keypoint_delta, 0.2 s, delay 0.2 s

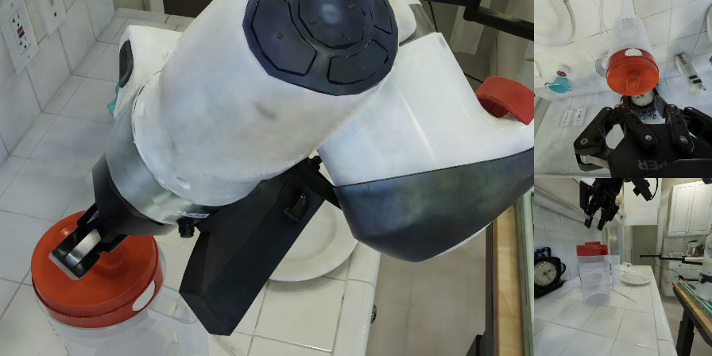R -148 424 325, -50 81 30, -51 0 -86, 51. Camera 732, 0 74 67, 100 0 0

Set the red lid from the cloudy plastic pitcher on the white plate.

R494507507503501504498501496
